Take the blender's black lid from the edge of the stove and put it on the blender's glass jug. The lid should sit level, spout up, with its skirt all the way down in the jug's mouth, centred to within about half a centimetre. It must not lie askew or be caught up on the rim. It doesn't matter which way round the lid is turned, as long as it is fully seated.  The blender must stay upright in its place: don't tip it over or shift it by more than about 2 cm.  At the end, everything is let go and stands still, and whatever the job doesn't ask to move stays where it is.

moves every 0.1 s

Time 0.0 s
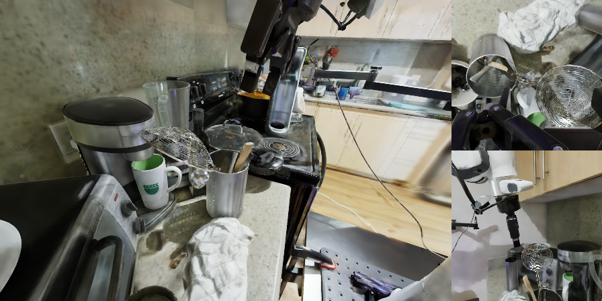C531 R515519326474596492447479418087e631461265

R507504512502499502478
R514507524505499504478
R520512536507498507481
R525514542508498508491
R528515542509497509500
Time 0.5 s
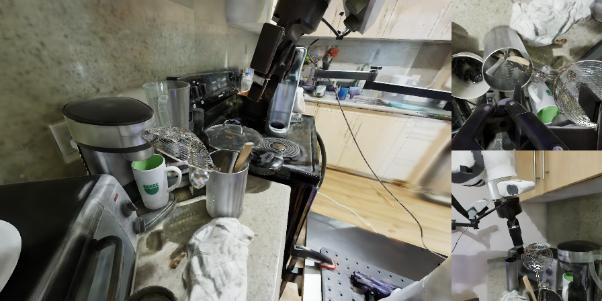C531 R519522336470595496448480417065e633462265

R523511530508497507500
R522512528508497508500
R521514530509497508500
R524517535510497509500
R520514527508497507500
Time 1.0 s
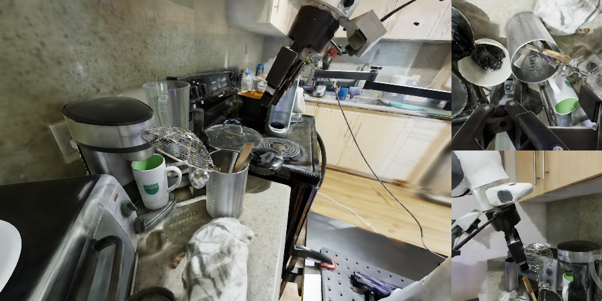C531 R527528349462592504451483414065e637464263

R520516527508497507500
R520518529509497507500
R522522533510496508500
R519518526508497506500
R519520525508497507500
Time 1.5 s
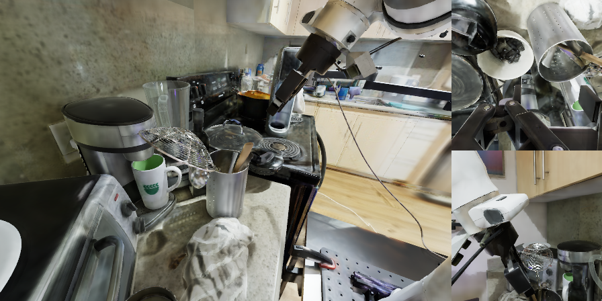C531 R534536360455589510454487412065e640466263

R518521526509497507500
R520525530510496508500
R517520523508497506500
R516523523508497506500
R515526525509497506500
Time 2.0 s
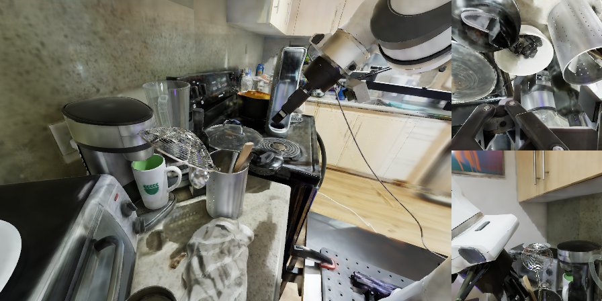C531 R540544369447583517457491410065e642467265

R515532528509497507500
R511527522507497506500
R509530520508496505500
R508532521509496506500
R509535522509496506500
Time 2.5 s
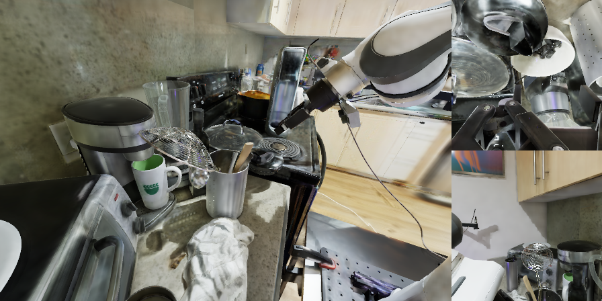C531 R545555377440577523459495409065e645468272

R508530517507497505500
R505528513506498504500
R503524510506498503500
R502523508505498503500
R502520507505498502500
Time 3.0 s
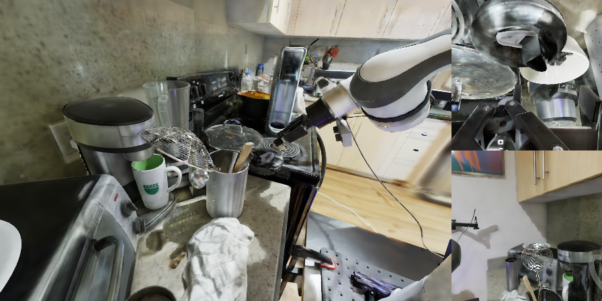C531 R547566381436572526461497408065e648470282

R501517506504498502500
R501513505504498501500
R501511505504499501500
R501510504504499501500
R501510504503499501500
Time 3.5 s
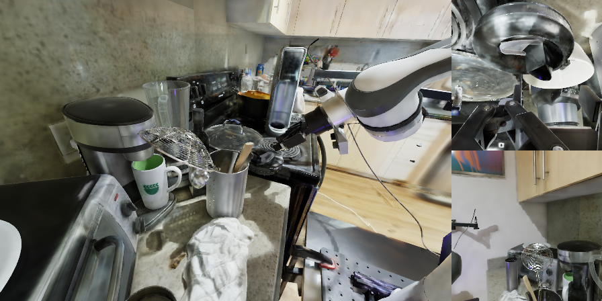C531 R548570382434571527461499408065e649472287

R501511504503499501500
R501508504503499501500
R500504503503499500500
R500501502503499500500
R500500502503499500500
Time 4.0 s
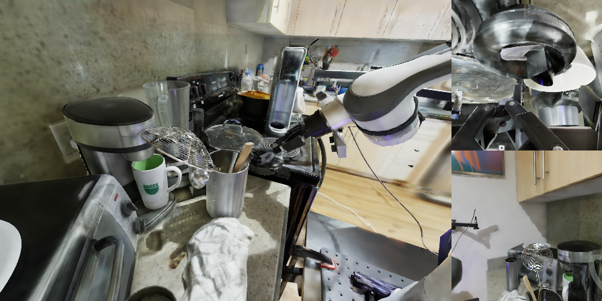C531 R548573383434570527461499408065e649473289

R500500502503499500500
R500501502
hold
hold
hold
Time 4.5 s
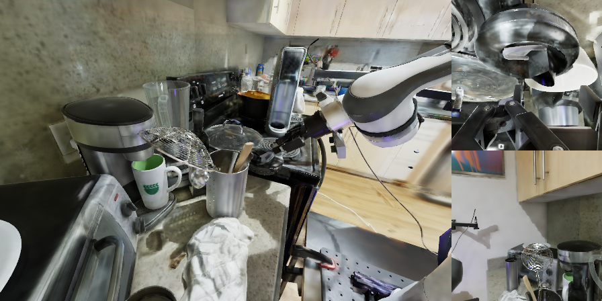C531 R548573383434570528462501408065e649473290

hold
hold
hold
R489500505502500506500
R477502509503500512500
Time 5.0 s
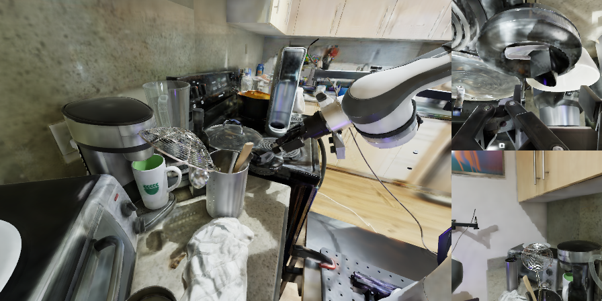C531 R547574384433568530461502408065e650475292

R464506513505499518500
R459508514505498521500
R465505513504498519500
R471506512503499517500
R478506512503500514500
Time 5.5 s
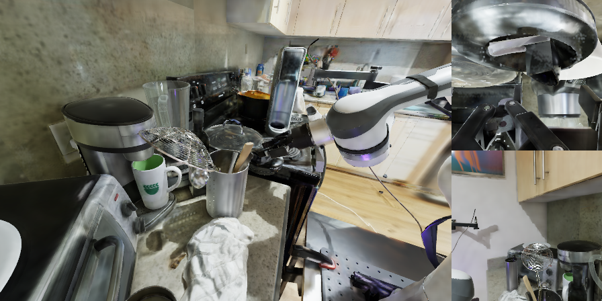C531 R536579387423554532462501407065e657491310

R483506512502500512500
R485505512502500511500
R487503512502500509500
R489502512502500508500
R491501511502500507500
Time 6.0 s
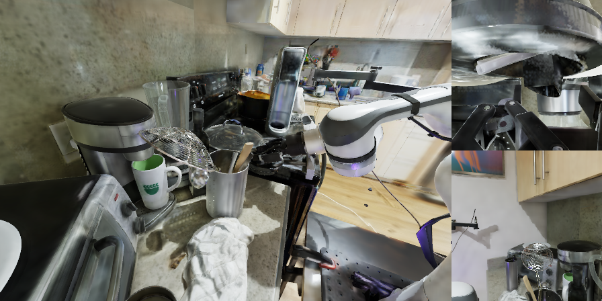C531 R532584388418547533463499407065e661503317

R493501510502501505500
R495502510502501504500
R496503509501501503500
R497501509
R498499509
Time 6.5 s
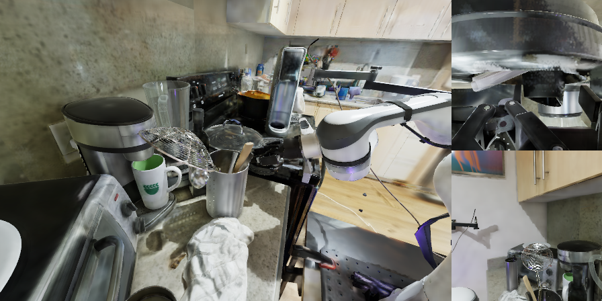C531 R530586388417545533462498407065e661508319

R499497509
R499496508
R499496508
R499495508
R499496507
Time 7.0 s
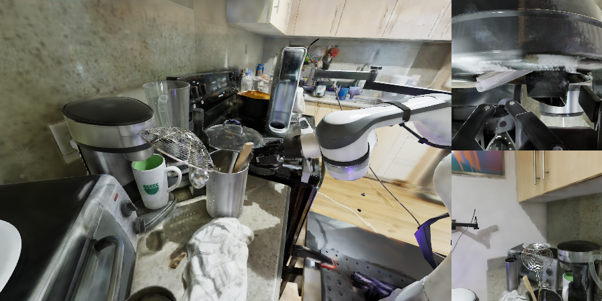C531 R530586390417544534462499408065e662509320

R499497505
R499498502
hold
hold
hold
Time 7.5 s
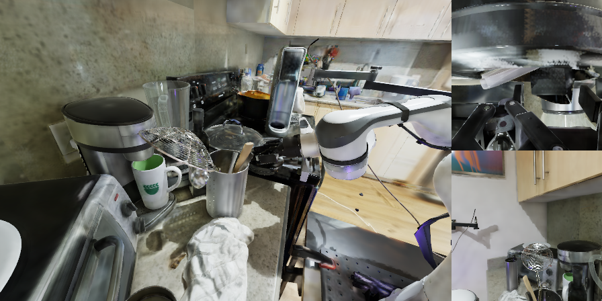C531 R530585391416543534462499408065e662511320

hold
hold
R500500499500499499460
R500500499500499499460
R500500499500499499460
R500500499500500500460
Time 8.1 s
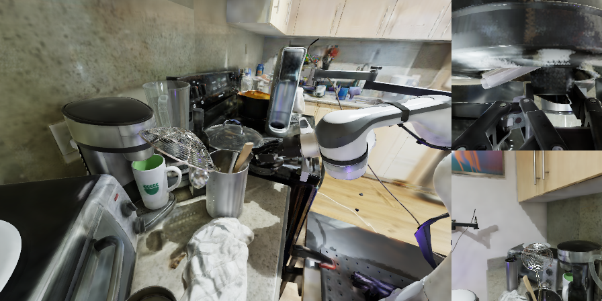C531 R530585391416543534462499408041e662511320

R500500499500500500460
R500500499500500500460
R500500499500500500460
R500500499500500500460
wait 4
R500490499
R500481499
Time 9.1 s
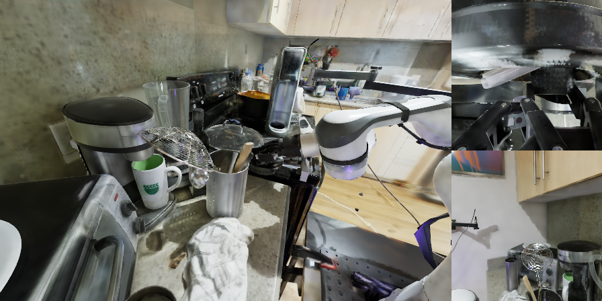C531 R530585391416542534462499407041e662510319

R499458499
R499439498
R497428495498500497490
R497428492497501495490
R494433491496501494490
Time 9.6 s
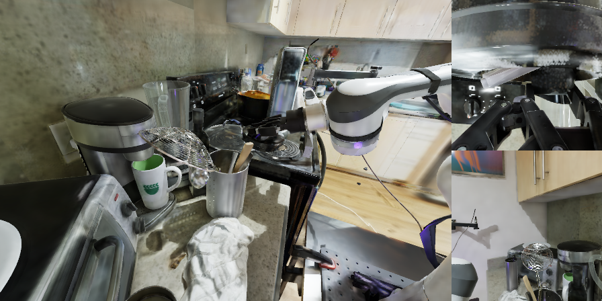C531 R526558392414538534464502407041e661498311

R490437491495502493490
R484440492495502494490
R480440494495502494490
R472442498496503495490
R466443501496503495490
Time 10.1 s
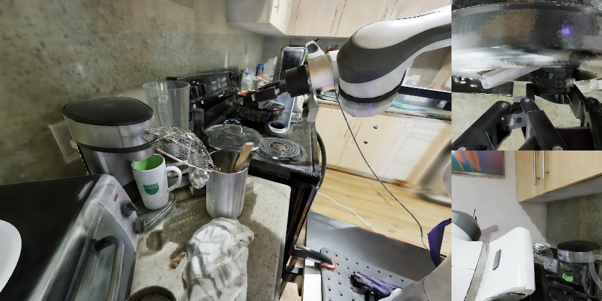C531 R518531388415541533465502406041e654481300

R455449504496503496490
R447454506496503496490
R445466508496503496490
R445475509497503496490
R447481510497503497490
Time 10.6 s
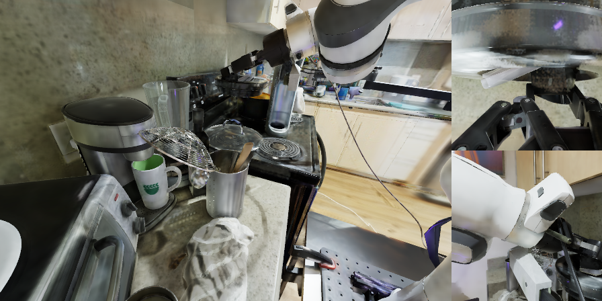C531 R500516387416544532465502406041e640469301

R460487511497503498490
R461489512497504499490
R459491513498504499490
R454491514498504500490
R461492514498504500490
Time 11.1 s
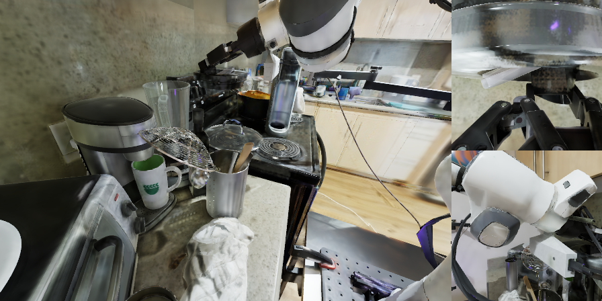C531 R486513388417547531466502406041e626464306

R459493515498504500490
R457493516499504501490
R452493517499504501490
R460493515499504501490
R459492515499505501490
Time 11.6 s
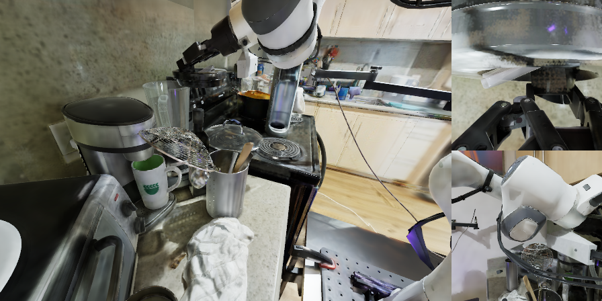C531 R471513391418548531466502406041e612462311

R457491517499505501490
R454491517499505502490
R461490515500504502490
R465488513500504502490
R471488513500504502490
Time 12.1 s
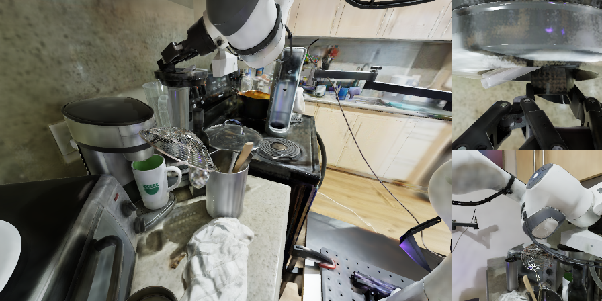C531 R457514394418548531466502406041e599462315

R474488513499505502490
R477488511499504502490
R480488509499504502490
R484488508499504502490
R486488507499504502490
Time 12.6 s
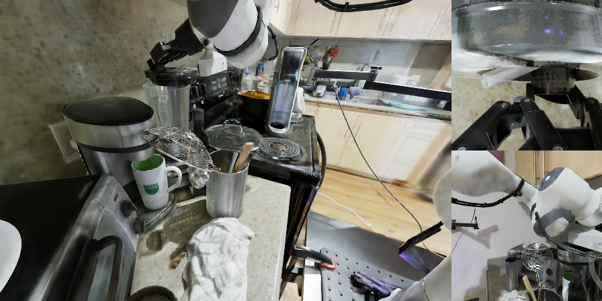C531 R450515396418548532465503406041e591463316

R488488507498503502490
R488488506498503502490
R488488506498503502490
R490489505498503502490
R493489503498503502490
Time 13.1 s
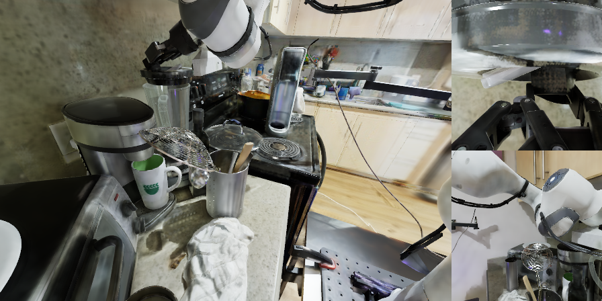C531 R447514397418547533465503407041e588464317

R495489503498503502490
R497489503498503502490
R498489503498503502490
R498489502498503502490
R498491502
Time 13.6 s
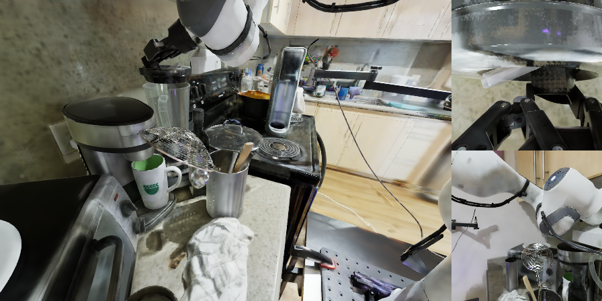C531 R446513398418547533463501407041e587464317

R499494500
R499497500
hold
hold
R501502500
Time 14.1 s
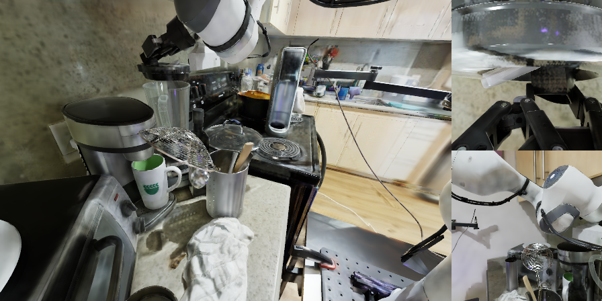C531 R445511398418546534462501408041e586463316

R501502500
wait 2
R499501498501499501490
R498500497502499503490
R497500495502499505490
R496500494503499507490
R497504494503499506490
R498507496503498505490
R499508498503498503490
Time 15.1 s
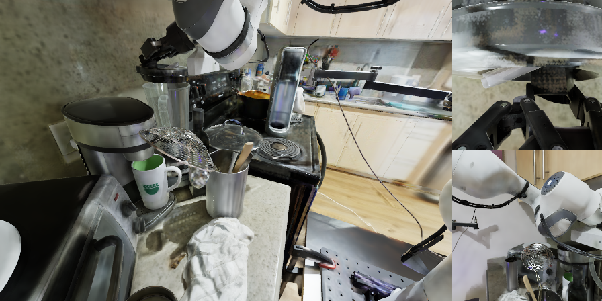C531 R445513397417544535461500408041e587464317

R499506498503498503490
R498505498503498503490
R498505498503498502490
R497505497503498502490
R498505497503498502490
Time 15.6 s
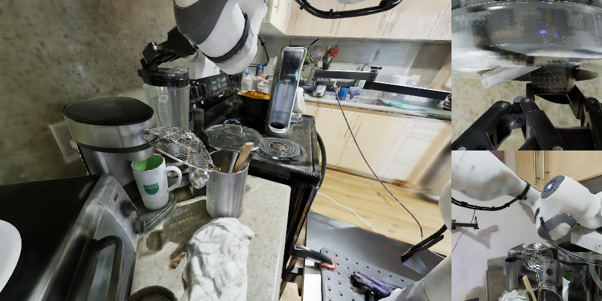C531 R445515397417543535461499408041e587465318

R498505497503498502490
R499505497503498502490
R500505498504498503490
R500505498504498503490
R501507497503498502490
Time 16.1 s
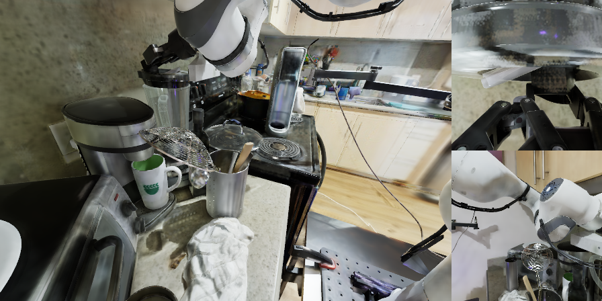C531 R445515397417543535461499408041e587465319

R501509497502498501490
R501510497502498500490
R500513498502498499490
R499515499501498498490
R499518499501498496490
R498521500500498495490
R499518500500498495490
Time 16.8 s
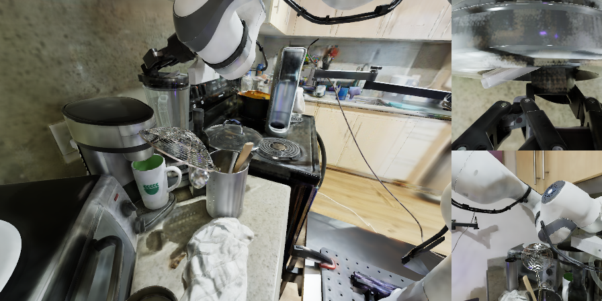C531 R445519397417545535461499408041e586466319

R499515500500498496490
R500513500501498497490
R500511499
R500509499
R500509499
R500509499
R500509499
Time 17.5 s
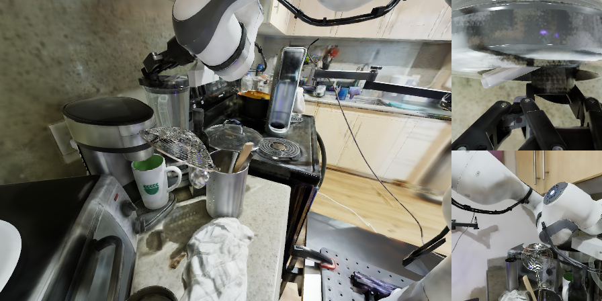C531 R445520397418546534462500408041e585466319

R500508499
R501508499
R501507499
R501507499
R501507499
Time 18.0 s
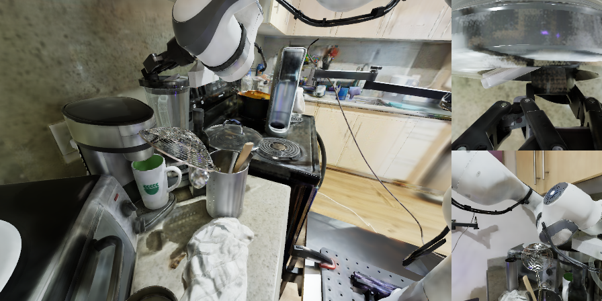C531 R445521397418547534462501407041e585466319

R501507499
R501506499
R501506499
R501506500499500500527
R501506500499500500527
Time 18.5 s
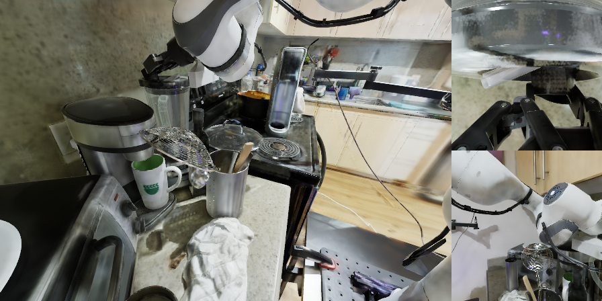C531 R445521397418547534463502407041e585466320

R501506500499500500527
R499501500499500501520
R498500498499500501511
R497499497
R498499497
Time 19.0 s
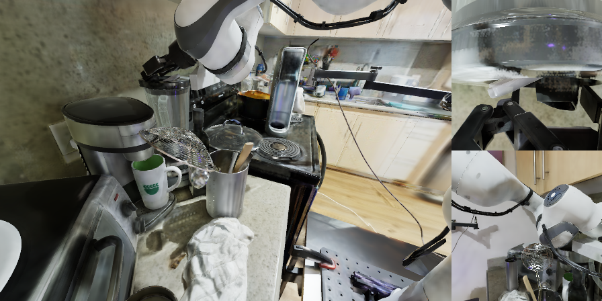C531 R445523398419547534462501407068e586466320

R498499497
R498499497
R498499497
R498499497
R498499497
R498499497
R505490494
R513482490
R525476486
R534472486
R537475486
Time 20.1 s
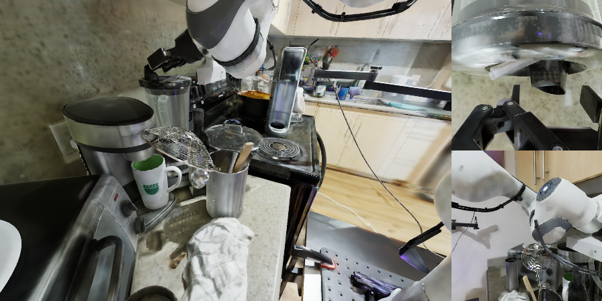C531 R451518394417546532463498407068e593464318

R529483489502501498500
R524489489502501497500
R520492489502501497500
R519492489502501498500
R517493491
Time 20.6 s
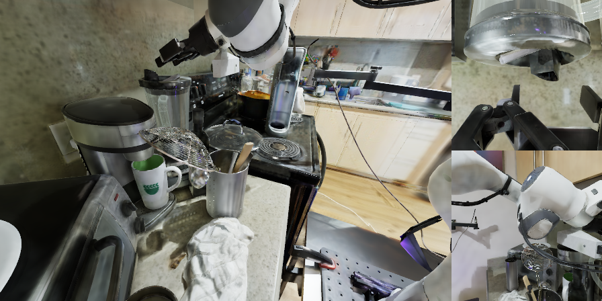C531 R460513391417546532463500407068e601461313

R515494493
R512495494
R510495494
R509496494
R509496494
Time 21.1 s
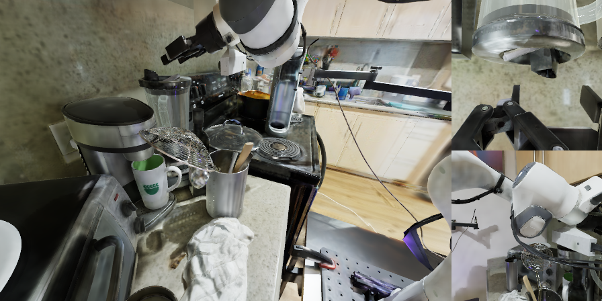C531 R464511389418546533463501407068e605460310

R508497495
R505498496
R503498496
R501499496
R501499497
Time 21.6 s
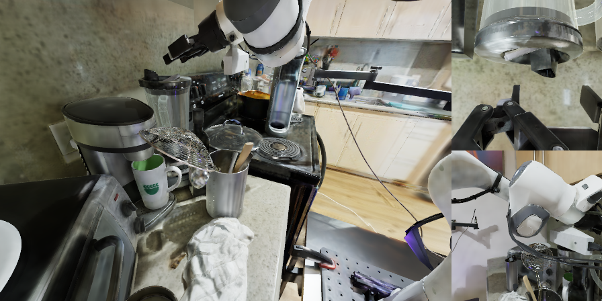C531 R465511389418546534463502407068e606460309

R501499497
R501498498
R501499498
hold
hold
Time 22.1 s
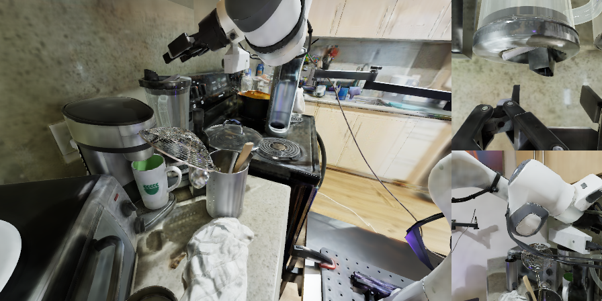C531 R466511388418546533463500407068e607460308

hold
hold
hold
hold
hold
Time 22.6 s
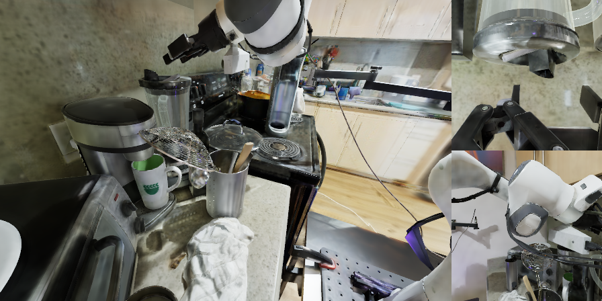C531 R466511388418547534462501407068e606459308

hold
R499498501
R499498501
R499498501
R499498501
R499498501
R499498501
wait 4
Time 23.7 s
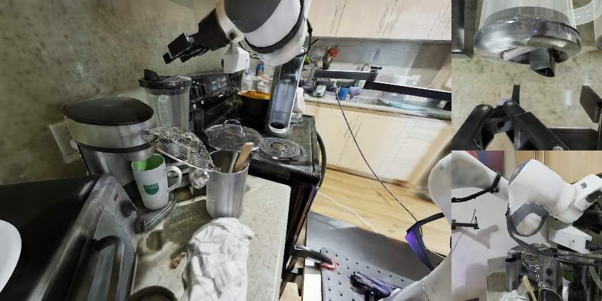C531 R466511388418547534462501407068e606459308

hold
hold
hold
hold
hold
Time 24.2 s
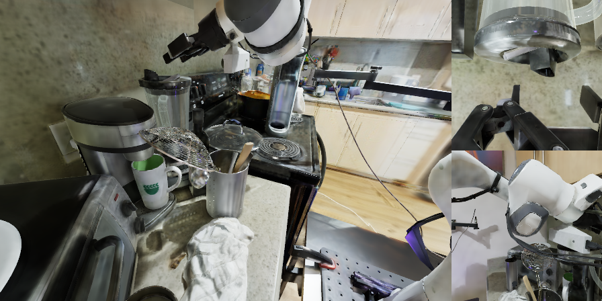C531 R466511388418547534462501407068e606459308

done
